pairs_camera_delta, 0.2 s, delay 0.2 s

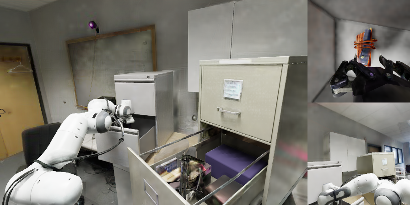R -221 317 1313, 0 98 19, 26 -18 95, 81. Camera 768, -4 -97 -25

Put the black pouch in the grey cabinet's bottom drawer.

position x=+8 y=-114 z=-58 rotation rx=-1.7 ry=+1.4 rz=+0.6 grip=-1
